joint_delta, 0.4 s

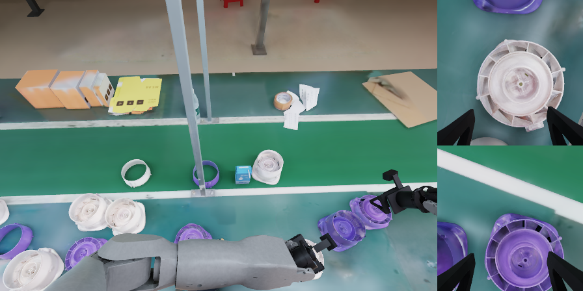R joints -17 -73 58 79 -60 -21 15, 476 -556 137, 40 17 -90, 39 -92 0, 68. L joints 32 14 -94 -92 62 47 -34, 284 -228 119, 20 -38 -90, -90 -44 -2, 69. Torso joints -87. Base. Head 0 55. Camera 162 61 937, 58 1 -82, 0 -100 0

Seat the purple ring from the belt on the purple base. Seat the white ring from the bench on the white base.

R481516501546528464474501 L512562476447516485482501
